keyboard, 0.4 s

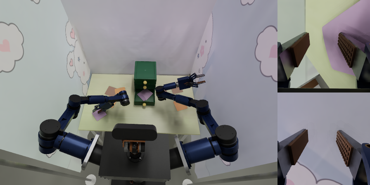R 457 939 694, 96 -27 9, 28 84 -46, 46. L -383 1248 580, -75 64 -16, 62 77 14, 45. Camera 1282, -1 85 52, 100 1 0

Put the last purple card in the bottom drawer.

R> x1 L> d7 r1 s18 q2
